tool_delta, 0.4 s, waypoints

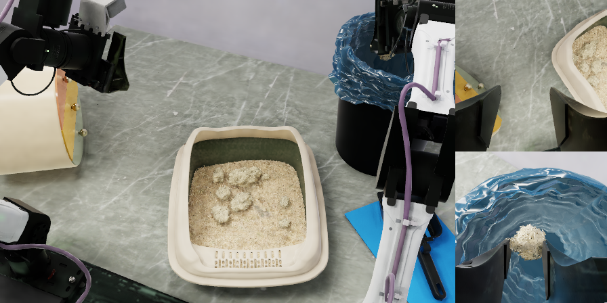R 293 647 895, -20 55 81, 98 5 21, 39. L -217 627 783, 49 59 64, 80 -1 -60, 60. Camera 903, -1 73 69, 100 2 0

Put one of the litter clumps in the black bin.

R494519502497499497461 L500500500500500500499
